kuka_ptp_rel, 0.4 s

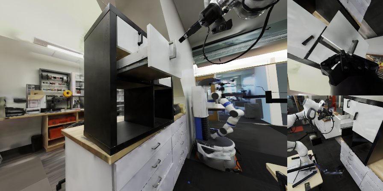R joints 16 -48 -10 -132 -14 146 -25, 479 7 574, 87 6 -48, -31 83 -46, 3. Camera 391 519 265, 56 -82 5, -82 -57 -5

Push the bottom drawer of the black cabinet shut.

PTP_REL {A1 -7.37, A2 -0.36, A3 4.23, A4 -9.15, A5 2.56, A6 12.45, A7 14.49}
GRIP(0.0)
